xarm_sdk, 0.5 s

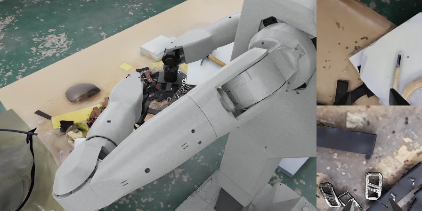R 436 12 46, -1 0 -100, 79 62 -1, 29. L 362 256 105, 0 0 -100, -47 88 0, 32. Camera -212 689 1049, 48 -45 -76, -68 -73 0
right.set_servo_cartesian([436.1, 12.0, 45.8, -179.6, -0.3, 128.2])
right.set_gripper_position(275)
left.set_servo_cartesian([362.2, 255.6, 105.3, 179.9, 0.3, -151.8])
left.set_gripper_position(299)

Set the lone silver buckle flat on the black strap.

right.set_servo_cartesian([432.8, 18.7, 27.7, -179.6, -0.3, 125.2])
right.set_gripper_position(281)
left.set_servo_cartesian([362.2, 255.7, 105.3, 179.9, 0.3, -151.7])
left.set_gripper_position(303)
